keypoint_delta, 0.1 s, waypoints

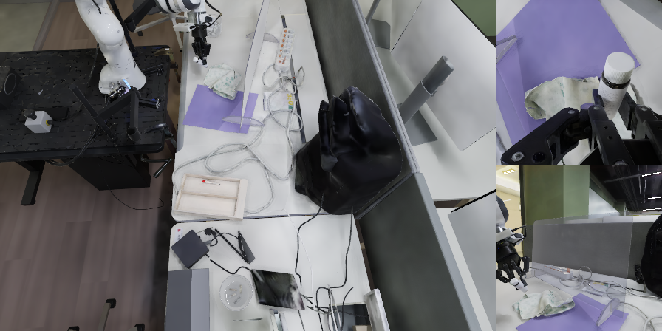R -220 1023 1085, 6 82 -56, -64 46 61, 23. Camera 1150, 0 89 45, 100 0 0

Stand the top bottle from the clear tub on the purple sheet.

R504504467482502503507479471
